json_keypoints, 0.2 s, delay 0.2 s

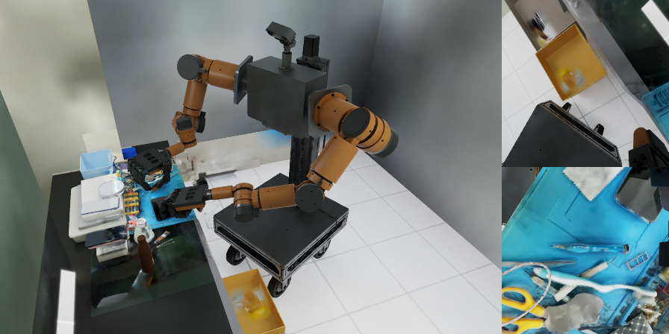R 656 -274 58, 14 13 -98, -82 57 -4, 7, tips -98 -83 139, -78 -89 137, -53 -101 132, -37 -91 42, -19 -109 35. L 597 -53 19, -19 -3 -98, 95 -24 -18, 117, tips -95 58 161, -154 180 136, -132 203 130, -36 90 44, -18 109 36. Base. Head -15 42. Camera 1305 1008 1119, -59 -57 -56, -69 72 0
{"right": {"points": [639.4, -290.2, 176.0, 667.3, -281.8, 58.8, 644.7, -266.2, 57.7], "thumb": [-98.2, -83.0, 139.3], "index": [-78.4, -89.2, 137.4], "middle": [-52.6, -101.2, 132.4], "ring": [-37.4, -90.5, 42.4], "little": [-19.1, -109.2, 34.7]}, "left": {"points": [619.9, -50.0, 136.4, 662.1, -69.9, 6.4, 531.6, -36.6, 31.0], "thumb": [-94.9, 58.2, 160.8], "index": [-154.1, 180.5, 136.4], "middle": [-131.6, 203.2, 130.5], "ring": [-36.4, 90.3, 43.7], "little": [-17.7, 108.8, 36.3]}, "base": [0.0, 0.0, 0.000], "head": [-0.261, 0.732]}

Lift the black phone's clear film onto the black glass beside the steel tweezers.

{"right": {"points": [641.0, -291.2, 173.1, 672.4, -285.2, 56.1, 642.9, -264.8, 54.7], "thumb": [-98.1, -81.6, 140.9], "index": [-82.2, -95.6, 142.6], "middle": [-58.1, -110.5, 138.1], "ring": [-37.6, -90.7, 42.3], "little": [-19.2, -109.3, 34.6]}, "left": {"points": [619.8, -50.2, 136.6, 661.5, -70.1, 6.6, 531.8, -36.9, 31.1], "thumb": [-94.7, 57.4, 161.2], "index": [-153.7, 180.4, 137.2], "middle": [-131.4, 203.3, 131.3], "ring": [-36.8, 90.6, 43.1], "little": [-18.0, 109.0, 35.6]}, "head": [-0.260, 0.730]}
